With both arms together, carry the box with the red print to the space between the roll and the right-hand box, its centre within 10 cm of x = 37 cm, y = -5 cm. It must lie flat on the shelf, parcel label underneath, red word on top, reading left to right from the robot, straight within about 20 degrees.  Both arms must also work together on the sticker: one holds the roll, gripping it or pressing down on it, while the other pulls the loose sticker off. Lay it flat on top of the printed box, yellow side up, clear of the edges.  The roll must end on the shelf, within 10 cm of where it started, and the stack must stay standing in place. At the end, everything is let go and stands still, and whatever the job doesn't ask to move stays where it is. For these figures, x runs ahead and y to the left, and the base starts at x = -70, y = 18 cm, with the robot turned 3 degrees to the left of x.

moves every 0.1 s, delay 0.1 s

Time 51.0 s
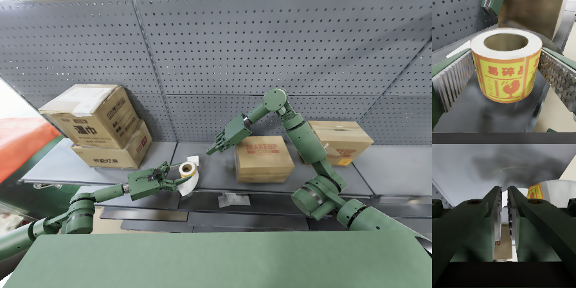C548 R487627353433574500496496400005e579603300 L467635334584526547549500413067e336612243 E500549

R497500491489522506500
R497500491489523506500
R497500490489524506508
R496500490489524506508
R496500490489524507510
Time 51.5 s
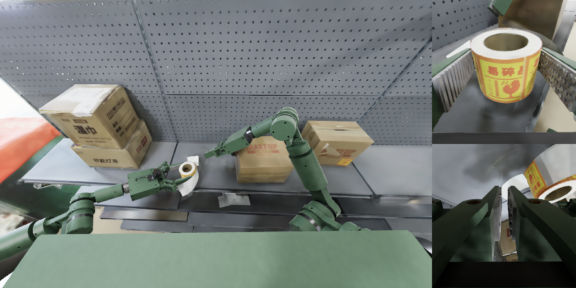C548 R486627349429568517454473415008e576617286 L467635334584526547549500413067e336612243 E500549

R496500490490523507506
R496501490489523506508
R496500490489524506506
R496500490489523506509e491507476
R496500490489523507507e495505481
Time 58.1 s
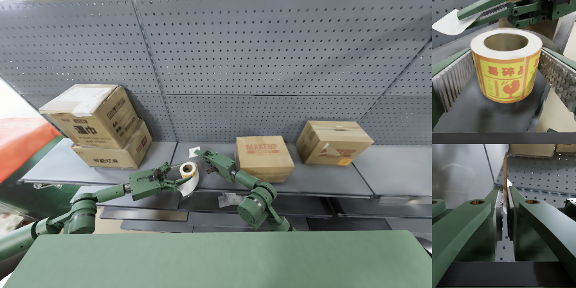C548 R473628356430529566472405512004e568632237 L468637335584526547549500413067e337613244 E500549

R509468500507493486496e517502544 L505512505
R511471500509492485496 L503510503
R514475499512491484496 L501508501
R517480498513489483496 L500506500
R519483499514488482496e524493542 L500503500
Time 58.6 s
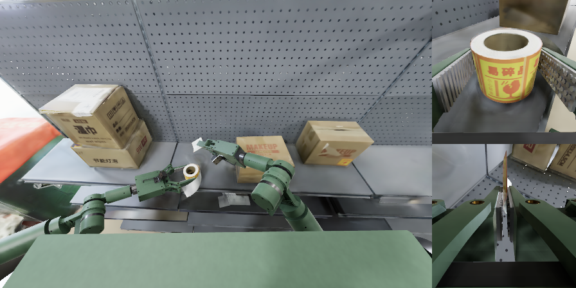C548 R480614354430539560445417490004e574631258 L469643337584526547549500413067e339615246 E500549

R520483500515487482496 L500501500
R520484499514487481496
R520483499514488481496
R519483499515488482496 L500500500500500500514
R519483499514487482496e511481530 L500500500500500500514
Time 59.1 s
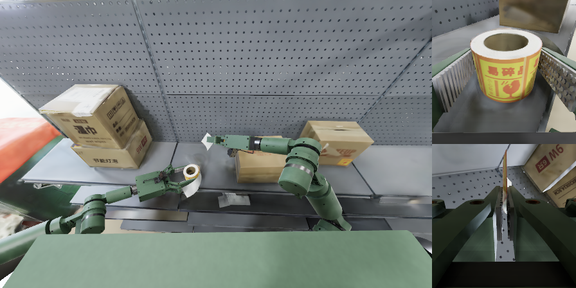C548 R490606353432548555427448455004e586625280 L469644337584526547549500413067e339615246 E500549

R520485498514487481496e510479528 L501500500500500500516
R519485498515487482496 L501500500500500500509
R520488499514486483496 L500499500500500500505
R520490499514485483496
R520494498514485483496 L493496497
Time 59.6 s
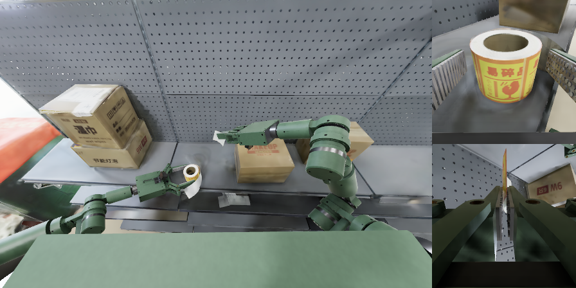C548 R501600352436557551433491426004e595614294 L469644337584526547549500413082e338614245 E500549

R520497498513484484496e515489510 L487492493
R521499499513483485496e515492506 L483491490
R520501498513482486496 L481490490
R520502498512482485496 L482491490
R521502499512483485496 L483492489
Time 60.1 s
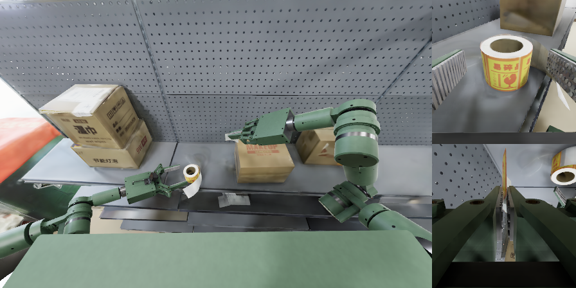C548 R512599350437563545465529411004e605608300 L461639333584526547549500413082e331606243 E500549

R521502499513483486496e511495502 L487495492
R521502498513482486496e507497501 L492497495
R519502497512482485496 L497498498
R520502498513483485496
R521502498513483486496
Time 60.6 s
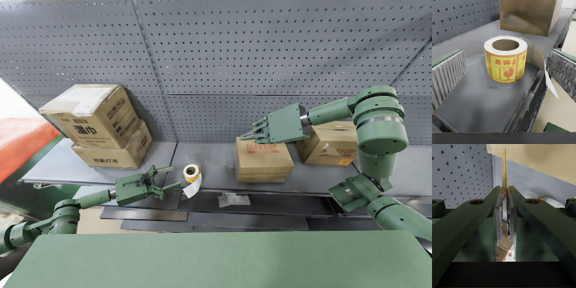C548 R523601349441570541508555417004e613603303 L457637330584526547549500413082e326598240 E500549

R521502498512482485496e504496501
R519503499511483486496e499500500
R515504498511485489496
R514508499509488490496
R512510499507489492496
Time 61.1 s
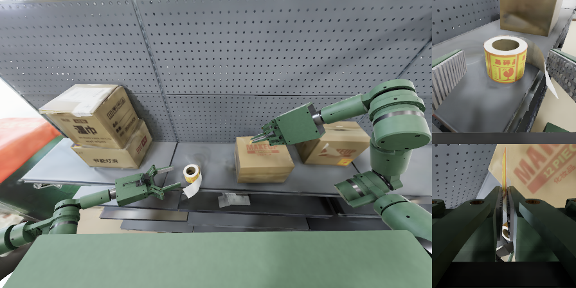C548 R534603348447575540547565440004e618601303 L457637330584526547549500413082e327598240 E500549

R509510500505491494496e499511493
R507512500504493495496e494513493
R503508499503495497496
R503505500501498498496
R501502500
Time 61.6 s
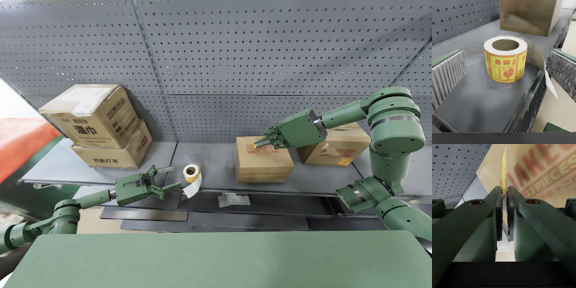C548 R538608348449577539560564453004e619604301 L457637330584526547549500413082e327598240 E500549

Re497504498
Re497504498
hold
hold
hold
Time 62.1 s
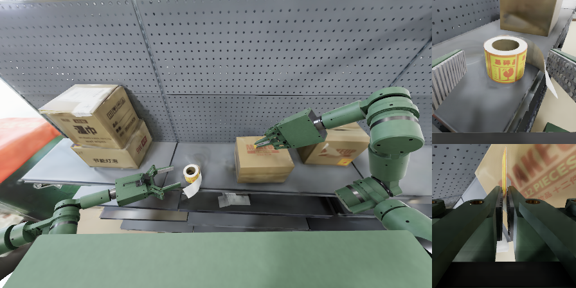C548 R538609348449577539561564453004e618605300 L457637330584526547549500413082e327598240 E500549

R500500500501499500514
R500500500500499500513
R501500500500500500512
hold
hold
hold
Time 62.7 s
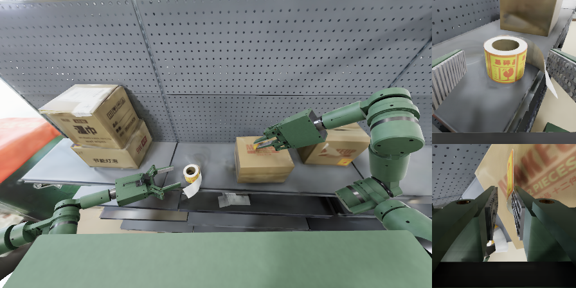C548 R538609348449577539561564454015e619605300 L457637330584526547549500413082e327598240 E500549

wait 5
R502499498
R505498496
R509496493
R512495490e498504498
R512495490e496505498
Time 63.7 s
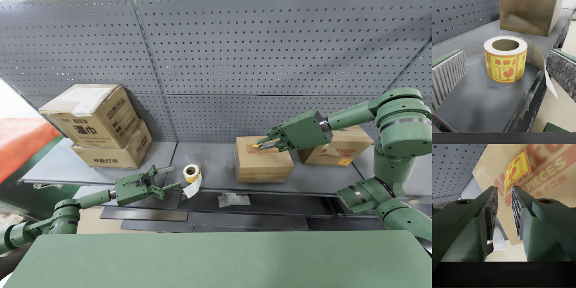C548 R541608346449577539561564454015e620605300 L457637330584526547549500413082e327598240 E500549

R511495490
R509496493
R507497496
R503498498
Re495502500
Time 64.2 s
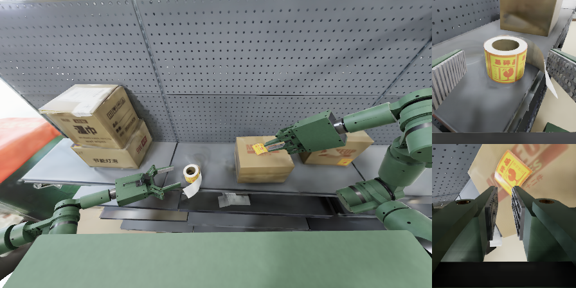C548 R546606342449577539561564454015e620606299 L457637330584526547549500413082e327598240 E500549

Re495502500
hold
hold
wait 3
R507498495500500500510
R513496490500500500510
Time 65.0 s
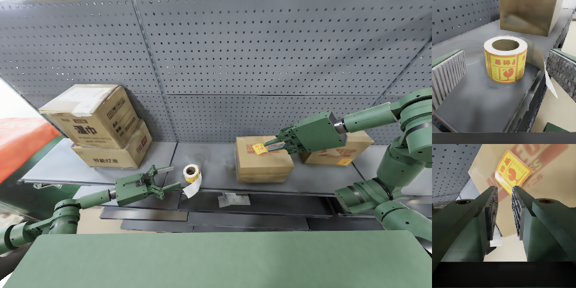C548 R547606341449577539561564454016e620607299 L457637330584526547549500413082e327598240 E500549

R519493485500500501518
R524491481500500501513
R518493487500501500513e501499501
R511495493500501500507e496499502
R504497496
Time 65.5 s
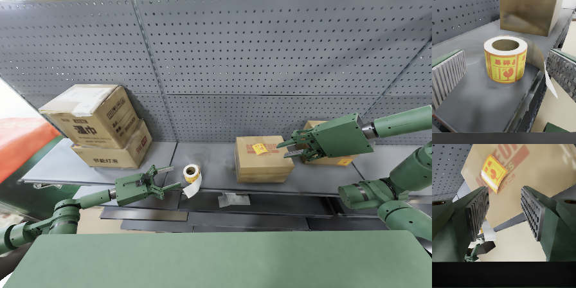C548 R557603334449577539561564453036e622607298 L457637330584526547549500413082e327598240 E500549

hold
hold
hold
hold
hold
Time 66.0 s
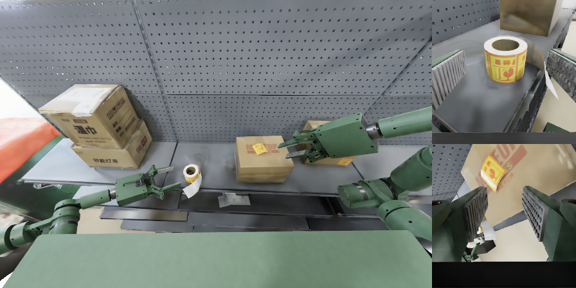C548 R557602334449577539561564453038e622607299 L457637330584526547549500413082e327598240 E500549

hold
hold
hold
hold
hold
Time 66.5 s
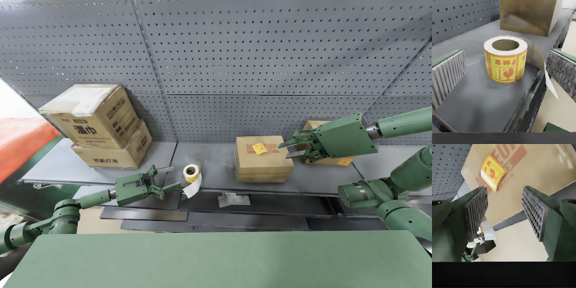C548 R557602334449577539561564453038e622607299 L457637330584526547549500413082e327598240 E500549

hold
hold
hold
hold
hold
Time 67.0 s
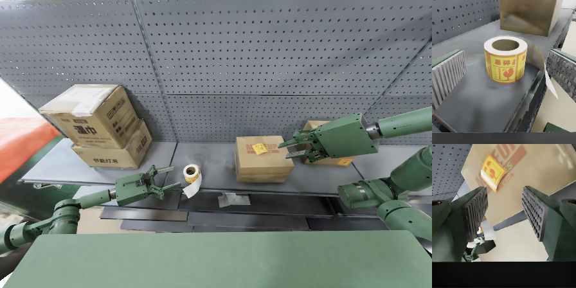C548 R557602334449577539561564453038e622607299 L457637330584526547549500413082e327598240 E500549

done
